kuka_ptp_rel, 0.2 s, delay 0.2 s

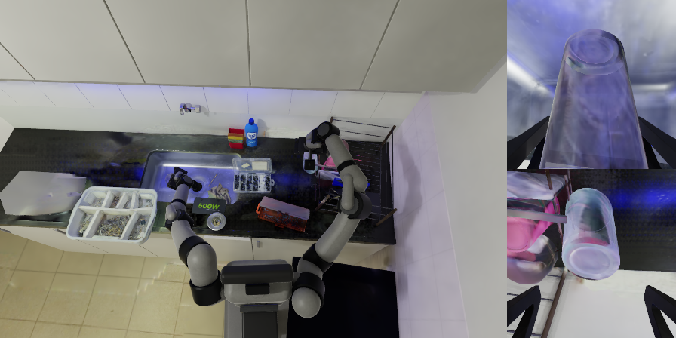R joints 44 159 66 -74 2 -61 -54, 556 -258 227, 25 -17 -95, 17 98 -13, 88. L joints -44 25 -46 -38 -67 7 -50, 570 436 -40, 26 55 -79, -95 31 -9, 69. Camera -92 -3 1282, 47 0 -88, -4 -100 -2

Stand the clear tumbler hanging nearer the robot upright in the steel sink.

R: GRIP(90.0)
L: PTP_REL {A1 0.16, A2 -0.32, A3 1.82, A4 0.89, A5 -0.78, A6 -0.91, A7 -0.01}
L: GRIP(55.2)
